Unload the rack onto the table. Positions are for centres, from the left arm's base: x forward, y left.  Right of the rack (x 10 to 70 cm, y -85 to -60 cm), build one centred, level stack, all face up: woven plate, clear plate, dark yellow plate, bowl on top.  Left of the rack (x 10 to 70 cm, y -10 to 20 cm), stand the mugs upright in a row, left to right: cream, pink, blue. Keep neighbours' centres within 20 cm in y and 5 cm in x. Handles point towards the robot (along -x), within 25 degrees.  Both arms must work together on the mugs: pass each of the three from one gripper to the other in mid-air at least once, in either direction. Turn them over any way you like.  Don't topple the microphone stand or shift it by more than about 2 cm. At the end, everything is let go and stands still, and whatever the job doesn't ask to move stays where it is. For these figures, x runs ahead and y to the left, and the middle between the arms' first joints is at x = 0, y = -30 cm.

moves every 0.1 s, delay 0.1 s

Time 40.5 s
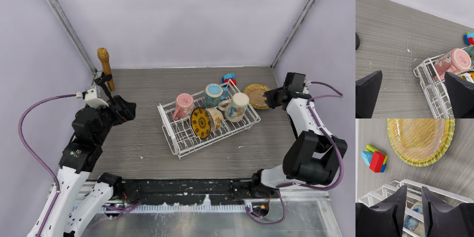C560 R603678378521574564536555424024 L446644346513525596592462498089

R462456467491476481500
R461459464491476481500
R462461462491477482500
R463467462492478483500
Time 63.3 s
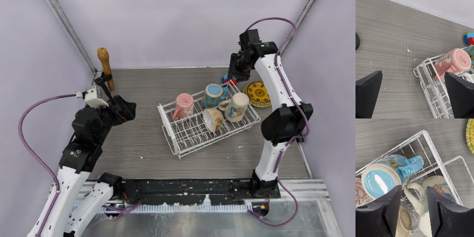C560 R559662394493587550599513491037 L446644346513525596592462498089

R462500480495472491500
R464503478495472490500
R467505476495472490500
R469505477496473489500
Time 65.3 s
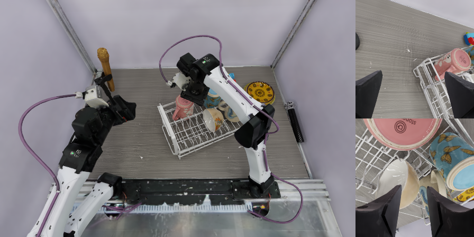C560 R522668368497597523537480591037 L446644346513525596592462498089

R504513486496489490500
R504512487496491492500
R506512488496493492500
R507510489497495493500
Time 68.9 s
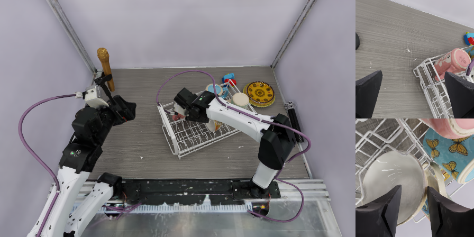C560 R529679360514584553512445583037 L446644346513525596592462498089

R502493511524504500500
R502492511525504500500
R502491511525504500500
R502490511525503499500
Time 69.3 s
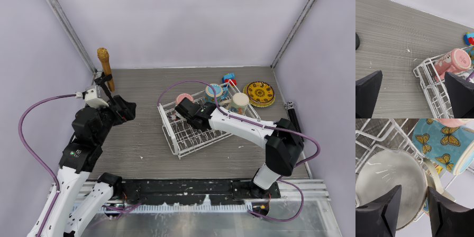C560 R531679360517572567511431571037 L446644346513525596592462498089

R502489511525503499500
R501488511524503499500
R500487511523503499500
R499487510520503500500
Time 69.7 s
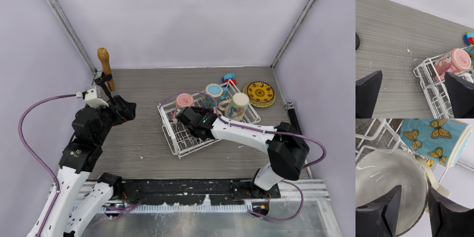C560 R533679361520558579507419558037 L446644346513525596592462498089

R499488509516502501500
R499489507512502502500
R498490506509502503500
R498492505507502502500
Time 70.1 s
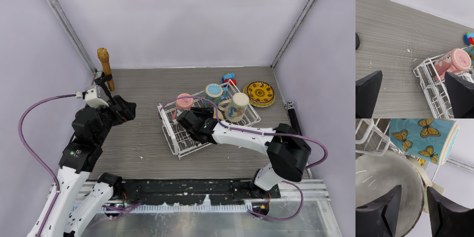C560 R533677362520549585506413549037 L446644346513525596592462498089

R498495504506502502500
R499497504505502501500
R499498503503502501500
R499499502
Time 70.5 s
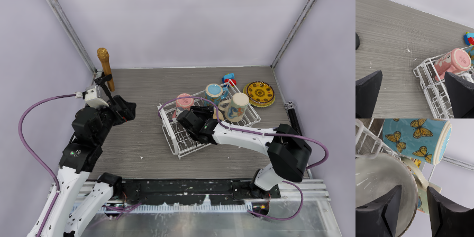C560 R533676363520545587508411545037 L446644346513525596592462498089

hold
R499501501
R498502501
R498502501
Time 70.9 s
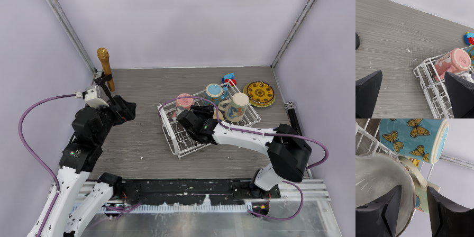C560 R533675363521544587508410544037 L446644346513525596592462498089

R498502501
R498501501
hold
hold
R499498501
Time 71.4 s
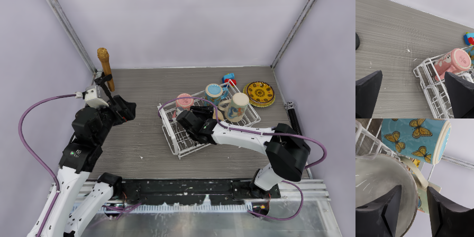C560 R533676363521545587507411544037 L446644346513525596592462498089

hold
hold
hold
hold
R500501500500500500462
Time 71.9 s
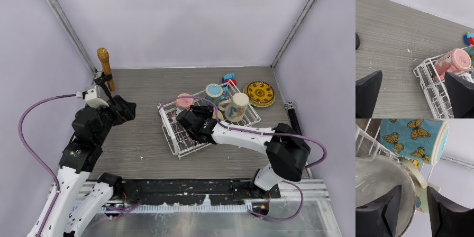C560 R533675363521544587508410544037 L446644346513525596592462498089

R501501500500500500462
R500501499500500500476
R500502499499499500495
R500502499499499500495
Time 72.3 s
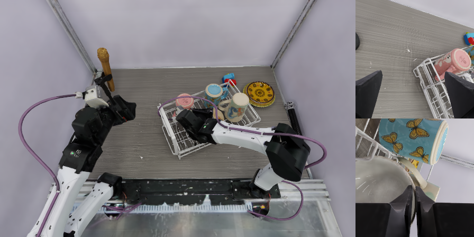C560 R533675363522544587508410543006 L446644346513525596592462498089

R500502499499499500495
R500502499
hold
R500496499
R500491499
R501481499
R501470500
R502458500
R502447501
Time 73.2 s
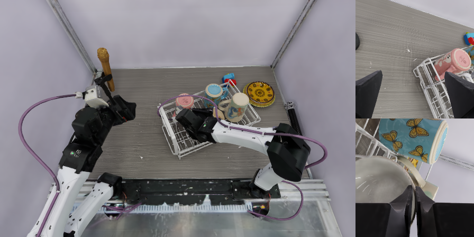C560 R533673363522546586506411546006 L446644346513525596592462498089

R504438504503501504495
R507434506504502505495
R516435515503505511495
R525437523503507516495
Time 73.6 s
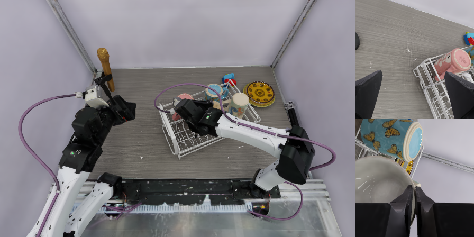C560 R530659364518546587510411545006 L446644346513525596592462498089

R537439533503510521495
R542441535503510524495
R540451532503509523495
R537460527503507522495
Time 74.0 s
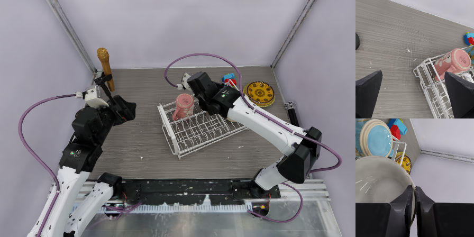C560 R540643375518549585532415542006 L446644346513525596592462498089

R532469523502506520495
R532476523502505520495
R533478526502506520495
R533483528503506519495
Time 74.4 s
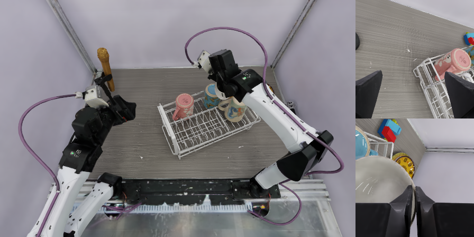C560 R552636382515552584551423539006 L446644346513525596592462498089

R534490529502507519495
R533496529502506519495
R533498530502506520495
R533501530503507519495
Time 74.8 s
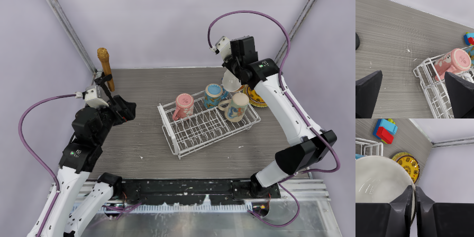C560 R564636390514557581566434535006 L446644346513525596592462498089

R532502530504507519495
R531503530505507519495
R521497525507504515495
R522495526509505515495
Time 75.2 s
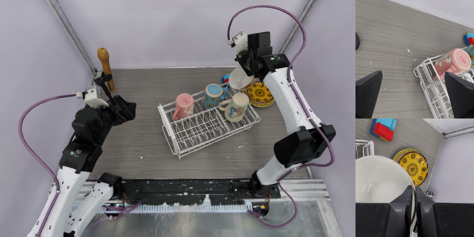C560 R576643395513563577579447531006 L446644346513525596592462498089

R523495527510505515495
R530500530510507517495
R526500527509506513495
R526505526508506513495
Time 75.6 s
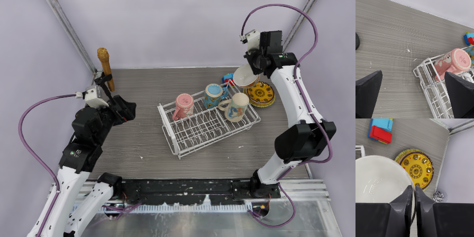C560 R585647399510564576587457525006 L446644346513525596592462498089

R524507525508505514495
R529512526508506515495
R526510522508505512495
R527515520507506512495
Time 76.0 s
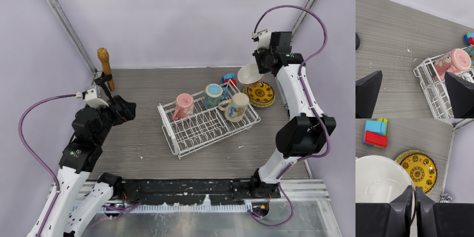C560 R593652403508565576593468518006 L446644346513525596592462498089

R525516520508505513495
R529517522509506515495
R526512520508505512495
R527514518508505512495
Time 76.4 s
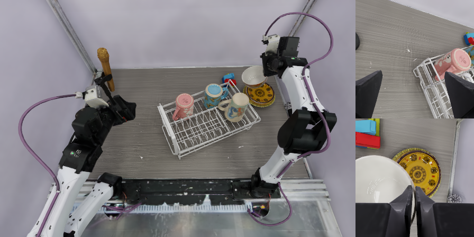C560 R602660405506566575597479510006 L446644346513525596592462498089

R525515517509505512495
R528519516510506514495
R526514515509505511495
R527516514509505511495
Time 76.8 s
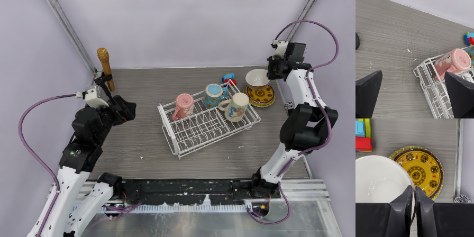C560 R610669407504566575599490503006 L446644346513525596592462498089

R525516514510505512495
R525518513511505513495
R523514511510505511495
R521511511510504509495
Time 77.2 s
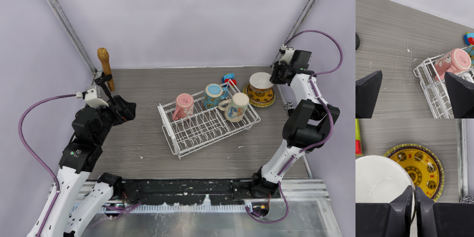C560 R617678407502566575600502495006 L446644346513525596592462498089

R516505511510503508495
R513503511511502507495
R513503509510502506495
R513503508509501505495
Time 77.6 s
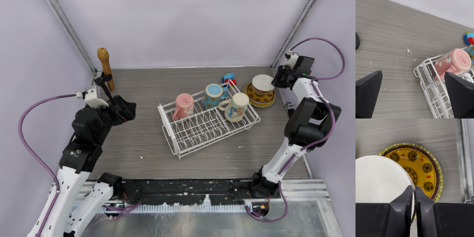C560 R621683407501564577599509490006 L446644346513525596592462498089

R511501508509501504495
R509496509508500503495
R508496508508500503495
R508497508508500503495
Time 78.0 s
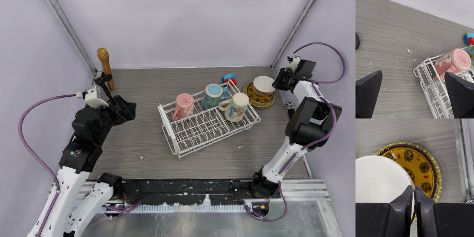C560 R623686407501563578598513488006 L446644346513525596592462498089

R509499507508500503495
R509500506507501502495
R508498506507500502495
R506496507507500501495
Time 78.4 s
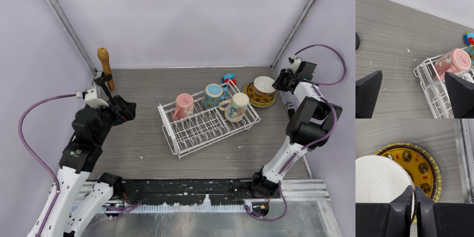C560 R624688407500562578598516487006 L446644346513525596592462498089

R505493507507499500495
R505493507507499500495
R505493506506499500495
R505493506506499500495
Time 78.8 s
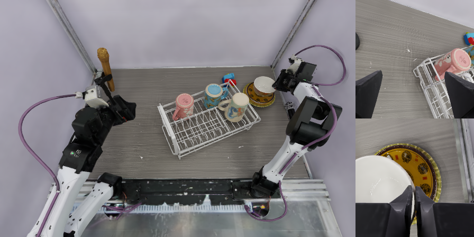C560 R624688407500561579598516487006 L446644346513525596592462498089

R505494506505499500495
R504495505504500500495
R502497504
R500498502
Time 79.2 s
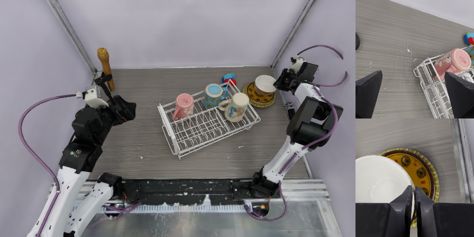C560 R626687408500558581598517488006 L446644346513525596592462498089

hold
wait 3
R499504503
R499506506498500500495
R499509509
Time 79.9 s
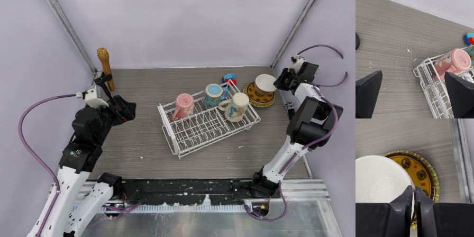C560 R626687409499557582598518488006 L446644346513525596592462498089

R499509512497500499495
R500507512
R501505512
R500504509501500497495
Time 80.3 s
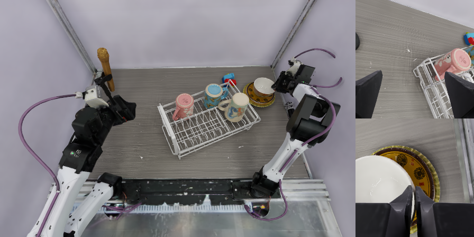C560 R626694409498561579597519487006 L446644346513525596592462498089

R500504509502500497495
R499502508502500497495
R499499507502500497495
R498498505
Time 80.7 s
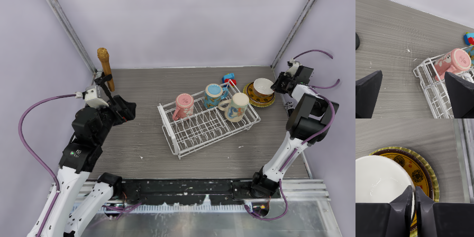C560 R627696411499560580597519487006 L446644346513525596592462498089

R497499503
R497500503500500498515
R496500502500500498515
R497500502499500498513
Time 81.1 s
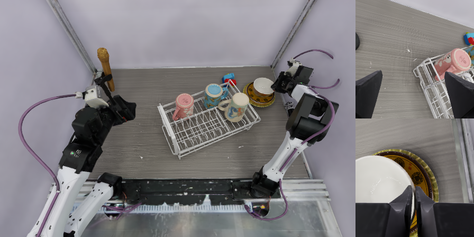C560 R627695411499559581598518488012 L446644346513525596592462498089

R498502500
R500503497
R501502497
R501502497
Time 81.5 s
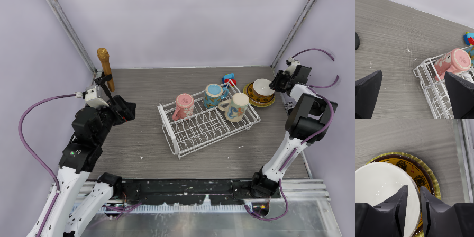C560 R626695412500559581598517488019 L446644346513525596592462498089

R500502497
R500501498
R500496498
R501490497
